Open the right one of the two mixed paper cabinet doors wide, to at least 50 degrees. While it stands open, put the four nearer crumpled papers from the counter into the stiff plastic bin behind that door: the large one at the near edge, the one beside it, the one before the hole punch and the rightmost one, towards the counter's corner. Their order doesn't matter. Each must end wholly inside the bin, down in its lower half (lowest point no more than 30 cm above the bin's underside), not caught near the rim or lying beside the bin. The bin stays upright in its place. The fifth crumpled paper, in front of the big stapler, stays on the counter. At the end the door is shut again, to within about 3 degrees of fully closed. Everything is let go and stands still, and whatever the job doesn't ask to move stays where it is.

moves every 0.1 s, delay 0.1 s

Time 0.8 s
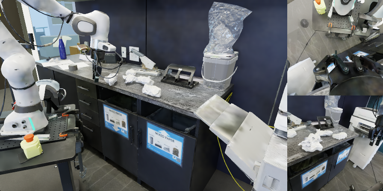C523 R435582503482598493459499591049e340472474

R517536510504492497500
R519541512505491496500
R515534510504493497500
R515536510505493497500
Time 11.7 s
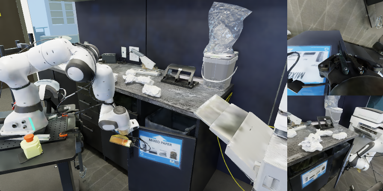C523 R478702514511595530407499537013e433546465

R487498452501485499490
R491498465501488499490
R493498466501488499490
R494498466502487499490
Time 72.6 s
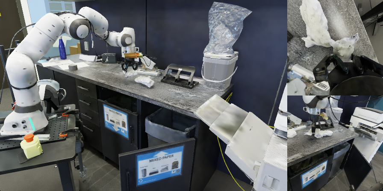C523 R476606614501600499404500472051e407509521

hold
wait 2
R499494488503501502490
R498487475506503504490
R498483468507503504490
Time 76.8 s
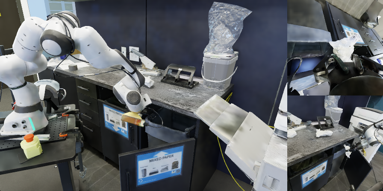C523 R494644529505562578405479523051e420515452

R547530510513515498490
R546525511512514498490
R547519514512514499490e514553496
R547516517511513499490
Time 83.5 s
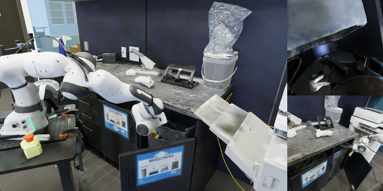C523 R532653543537520591414470542088e430557454

R467483480495489492500e494465485
R466482480494487491500
R463479477494486489500
R471481481495489491500
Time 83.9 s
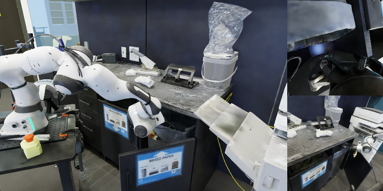C523 R524649535529522593409476534088e428549447

R466473475495487489500
R459467470493483486500
R455457470492480483500
R456448471491478482500
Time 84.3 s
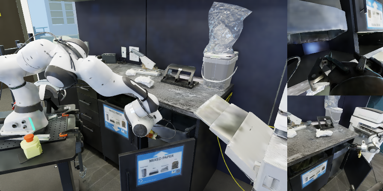C523 R515642527520524595404485524088e424539442

R463442484490477481500
R470440496489477481500
R480442514489477480500
R488445527489477480500
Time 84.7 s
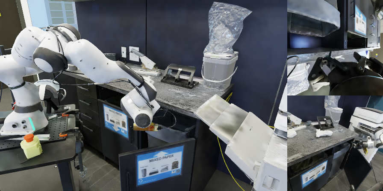C523 R505627520505530595400501505088e419524441

R497454539491478480500
R504463545492479481500
R507473542494482483500
R513477543495484483500
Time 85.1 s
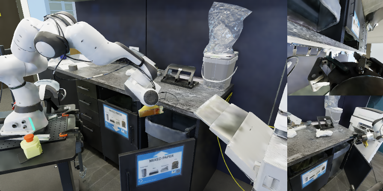C523 R503614529491540591402515484088e417514448

R517479543496485483500
R519480543497485483500
R521479546497485483500
R522479548497485482500
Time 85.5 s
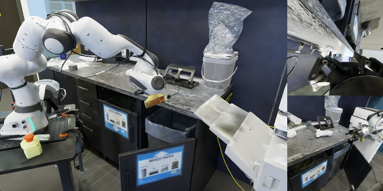C523 R505609542483548586409526468088e420512457

R522480548498486483500
R522480549498486482500
R521482548498486482500
R521484546499487483500
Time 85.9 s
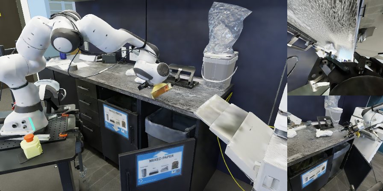C523 R508604555478555581418535454088e422512465

R520488536500490486500
R519491532501492487500
R519494527502493489500
R518496525502494489500
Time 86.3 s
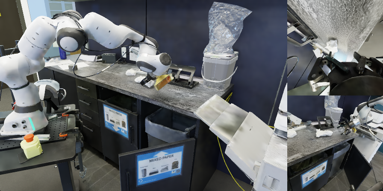C523 R509600563477560577426540446088e423512471

R518497524503494490500
R517498522503494491500
R516498520503495491500
R516498519503495492500
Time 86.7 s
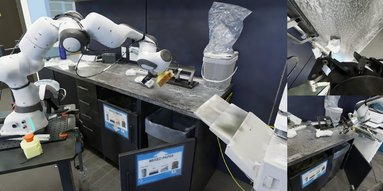C523 R510599568477561575430544443088e424513473

R515498519503496492500
R515497519502496492500
R514498517503496493500
R514499514503497493500
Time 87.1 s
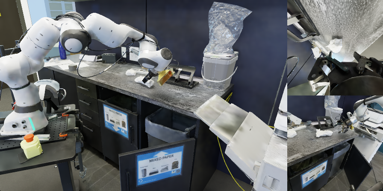C523 R511598570477562575433545441088e424514474

R513500512503497494500
R513501510503498495500
R513501510503498495500
R512501510503498495500
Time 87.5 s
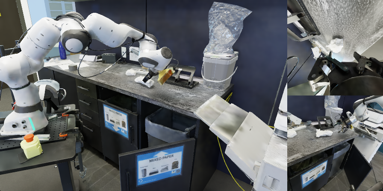C523 R511598571477563574434546441088e424514475

R511501509503499496500
R508500507502499497500
R506499503
R503498501
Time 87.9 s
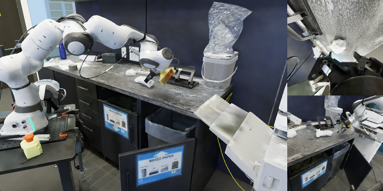C523 R514599573478562575437550441088e426516476

R501497499
R498498499
R497498499
R497499499
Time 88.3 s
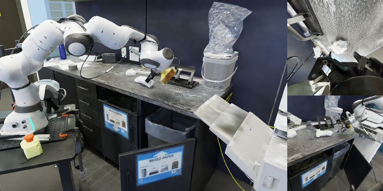C523 R515598573479562576437551441088e426517477

R497499499
R497499499
R497499499
R497499499
R497499499
R494506508
R492513516
R491520524
R493525530
R497521524
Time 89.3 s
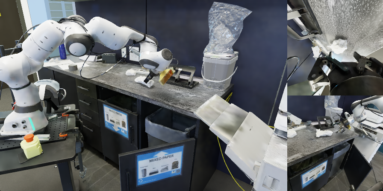C523 R512601577477562575438550440088e426518478

R499520522
R501518518
R502517517
R503513513
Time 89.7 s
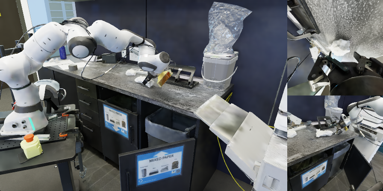C523 R510606583476561575438550440088e428520481

R504513512
R505511511
R505511511
R505511511
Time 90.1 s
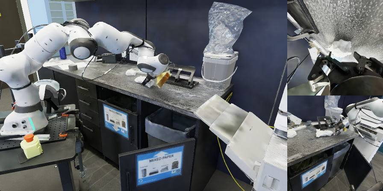C523 R509608586476561575438550440088e428522482

R505511511e504512503
R506511511e504512503
R506510511500503500500
R507507509501504501500
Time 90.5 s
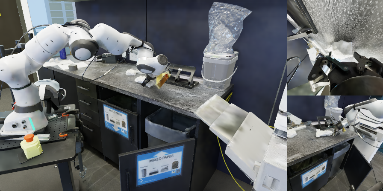C523 R508611589476562575439550439088e429523483

R508505506500504501500
R508503505500504501500
R508502504500503501500
R508502504500503501500
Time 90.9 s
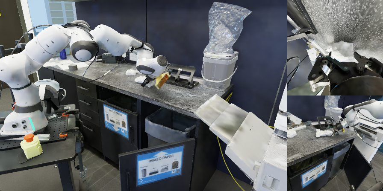C523 R508612590477562575439551439088e429524483

R507502504500503501500
R506502504
R504503503
R503502503
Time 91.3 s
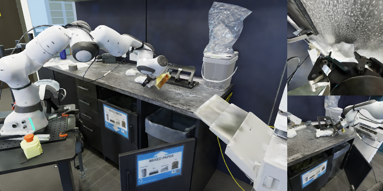C523 R509612590478561576437550441088e429525483

R501501502
hold
hold
hold
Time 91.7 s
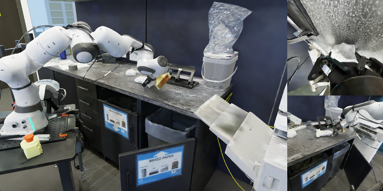C523 R510612591478561576436550441088e430526484

hold
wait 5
R499499498500500500460
R499499498500500500460
R499499498500500500460
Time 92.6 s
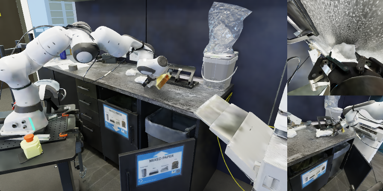C523 R510612591478561576436550441081e430526484

R499498498500500500460
R499498498500500500460
R499498499500500500460
R499489499500500500460
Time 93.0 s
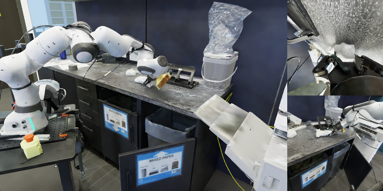C523 R510612591479561576436550441053e429526484

R498480499500500500460
R498468499500500500460
R497460499500500501460
R495468498
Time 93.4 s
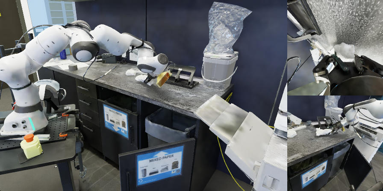C523 R511607591480561576437551442053e429524483

R492480497
R492492497
R491498498
R492500498
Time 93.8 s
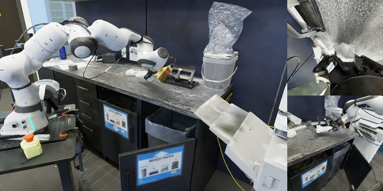C523 R511601591480562576437551442052e427520483

R493499498
R495497499
R497496499
R498496500
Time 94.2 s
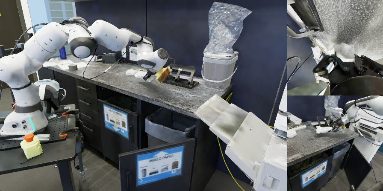C523 R510602590479562576436550441052e427520483

R499497501
hold
hold
hold
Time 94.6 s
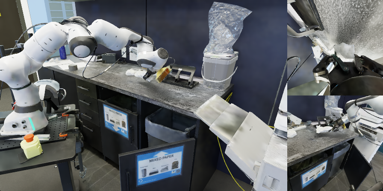C523 R510601590478561576436550442052e427520482

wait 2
R498501485500501502490
R495501471500502505490
R491501457500503507490
R492500463500502506490
R490499461500502506490
